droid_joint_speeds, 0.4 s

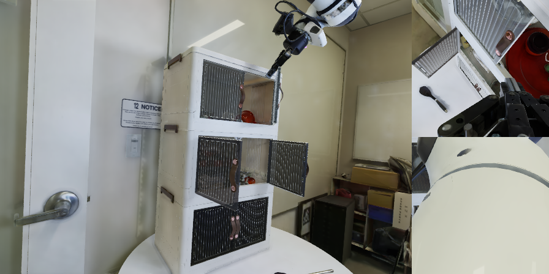R joints 15 -2 -30 -93 29 112 107, 641 -65 764, 45 37 -81, 76 -64 13, 0. Camera 143 555 536, 82 -57 -3, -57 -82 6

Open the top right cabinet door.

[-0.08, -0.18, -0.05, -0.15, -0.09, -0.08, -0.09, 1.00]
